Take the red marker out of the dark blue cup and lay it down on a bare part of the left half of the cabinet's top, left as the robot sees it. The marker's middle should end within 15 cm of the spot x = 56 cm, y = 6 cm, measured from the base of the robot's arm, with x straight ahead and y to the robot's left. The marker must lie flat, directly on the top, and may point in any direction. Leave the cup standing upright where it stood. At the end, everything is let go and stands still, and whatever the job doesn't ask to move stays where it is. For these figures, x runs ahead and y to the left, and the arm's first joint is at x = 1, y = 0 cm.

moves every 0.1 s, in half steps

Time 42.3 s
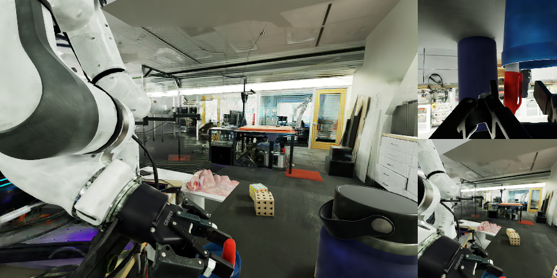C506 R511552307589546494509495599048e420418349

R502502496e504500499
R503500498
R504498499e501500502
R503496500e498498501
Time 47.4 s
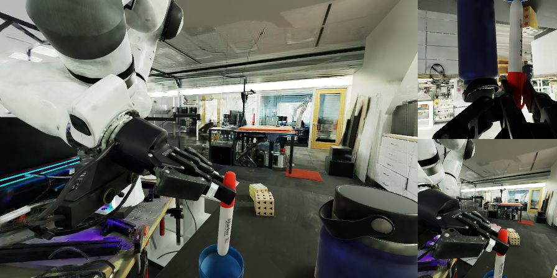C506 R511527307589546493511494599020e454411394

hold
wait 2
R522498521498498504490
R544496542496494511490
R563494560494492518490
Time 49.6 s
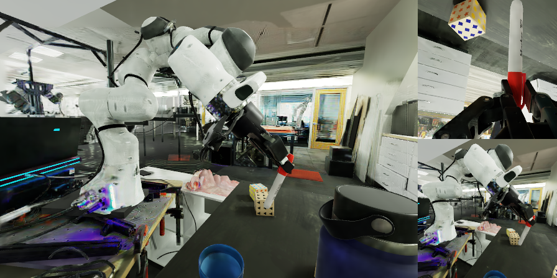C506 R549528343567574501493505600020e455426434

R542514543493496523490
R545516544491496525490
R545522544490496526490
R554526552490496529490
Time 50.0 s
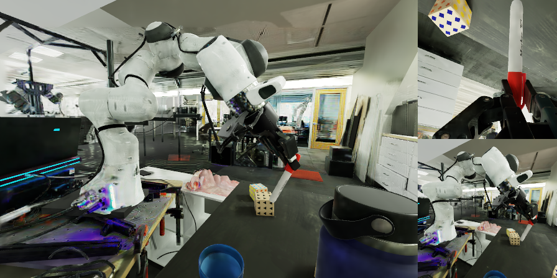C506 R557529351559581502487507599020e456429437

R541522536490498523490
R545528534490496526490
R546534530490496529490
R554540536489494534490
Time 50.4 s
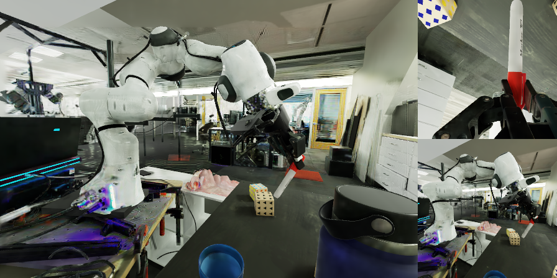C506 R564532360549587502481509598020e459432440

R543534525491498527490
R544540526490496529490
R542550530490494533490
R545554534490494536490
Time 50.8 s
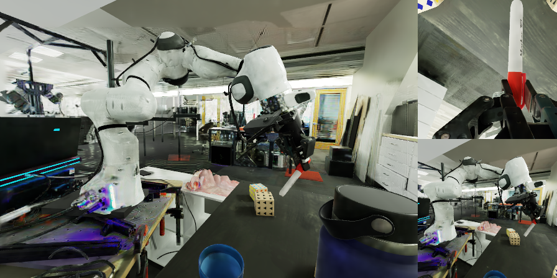C506 R572535367539592500475510596020e464437441

R549564536487492541490
R549572533485490545490
R539566523487492541490
R536576517486492544490
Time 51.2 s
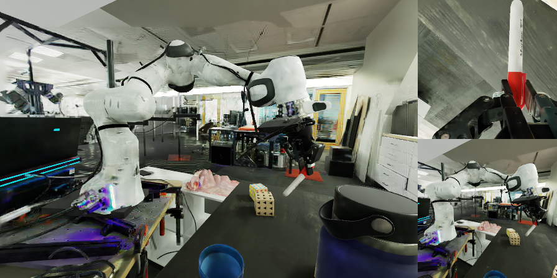C506 R580542375523597498466510594020e472444443

R534584514484492548490
R524570504487494538490
R522578503485494542490
R517586502483490546490
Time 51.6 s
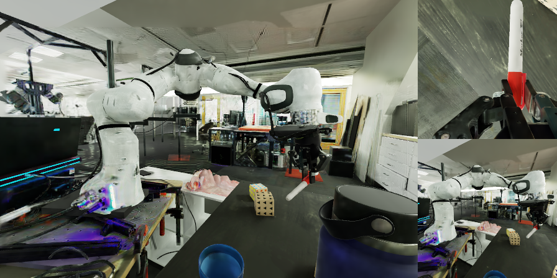C506 R584551379505600494458508590020e480454441

R516596500481488553490
R515602496481488553490
R508584488482492542490
R505578483484494538490
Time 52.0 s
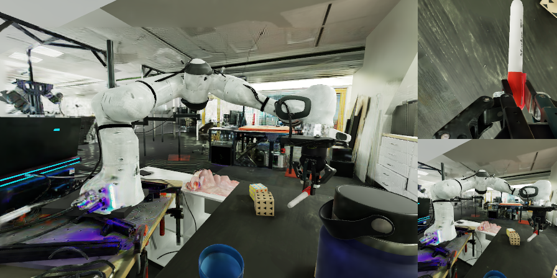C506 R586562382486598487449504586020e489465438

R499568483485496535490
R497560487488496533490
R497554487490498529490
R494546487492500522490
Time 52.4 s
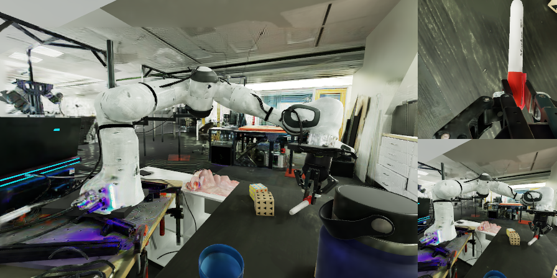C506 R587569382476595483445501583020e495473434

R493540485492504516490
R492534486494504512490
R488532489495506509490
R487530490495506509490
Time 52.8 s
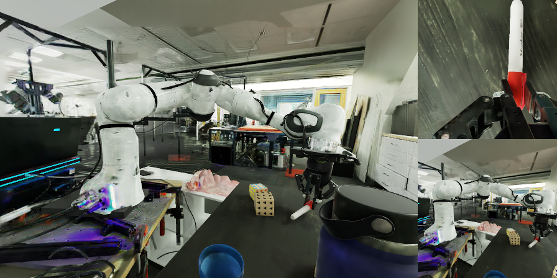C506 R587573381473594481444501583020e496476433

R487532490496506508490
R490530490496506508490
R491524489498506507490
R493520488498508507490
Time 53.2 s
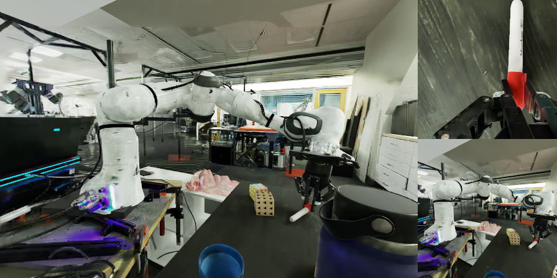C506 R587575381472594480443500582020e497477432

R493516488498508507490
R493514491498508507490
R491514492498506507490
R491514492497506505490
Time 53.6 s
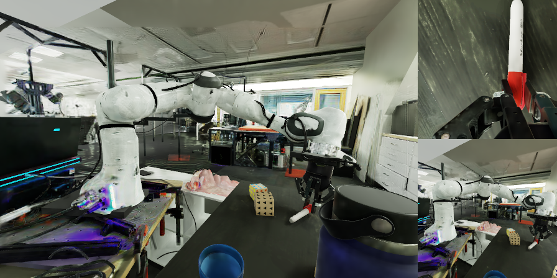C506 R587576380471594481445500584020e497478431

R492510493497504505490
R495504497
hold
hold
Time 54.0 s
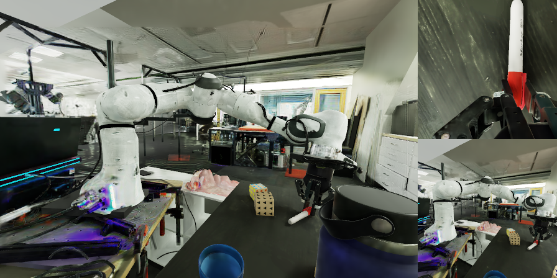C506 R586577380469593480446500584020e498479431

hold
hold
R500496500502500499524
R500496500502500499524
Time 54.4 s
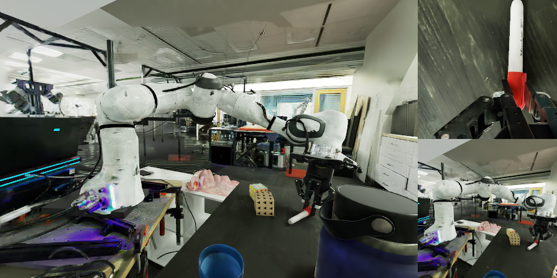C506 R586577380469593480446500584023e498480431

R500496500502500499524
R500494500502500499516
R500480500502500499508
R500466500
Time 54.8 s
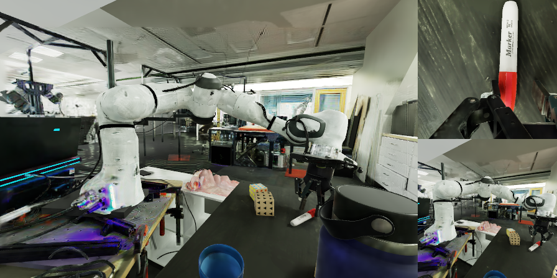C506 R586577380469593480446500584044e498479430

R498432501
R497406502
R495384507
R493376511
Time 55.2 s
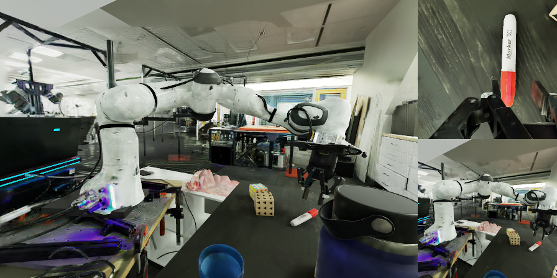C506 R587564378469593479447501585043e497475430

R490412510
R489450512
R488484507
R485500504
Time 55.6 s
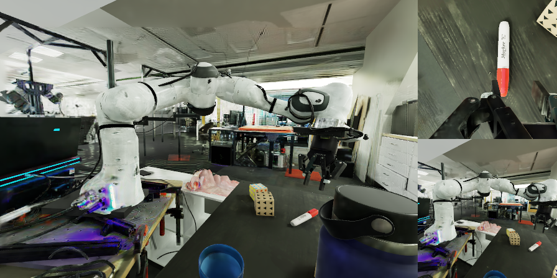C506 R588555380470593481448501585043e496470430

R486504501
R487504503
R488504502
R493500501
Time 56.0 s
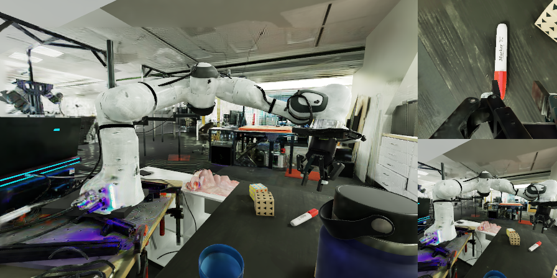C506 R586556380469593481447499585043e496470431

hold
R500496497
R505496496
R505498496
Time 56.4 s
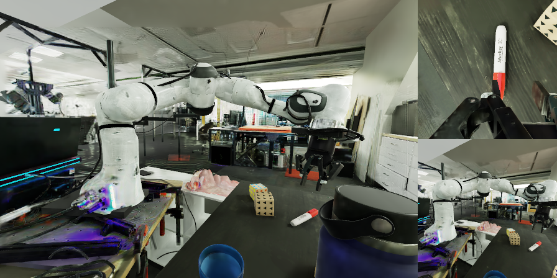C506 R586556380469593481446499584043e495469432

R504500499
hold
R503502500
hold
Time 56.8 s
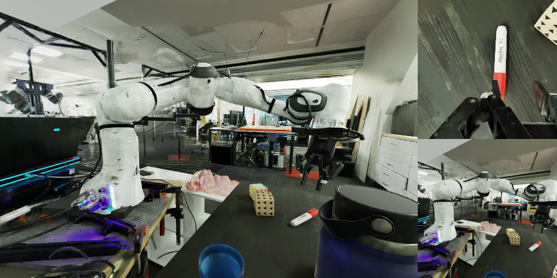C506 R586555380469593481446500584043e495469432

hold
hold
hold
hold
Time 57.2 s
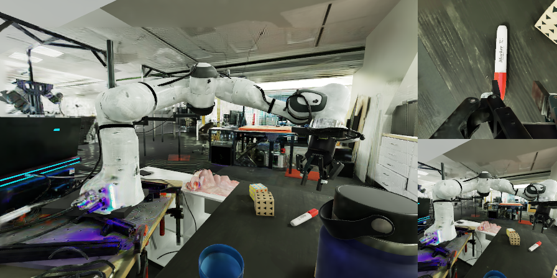C506 R586555380469593481446500584043e495469432

hold
hold
hold
hold
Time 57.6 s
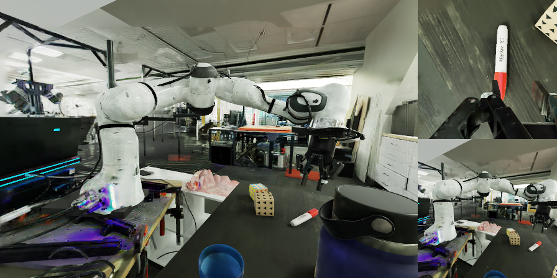C506 R586555380469593480446500584043e495469432

done
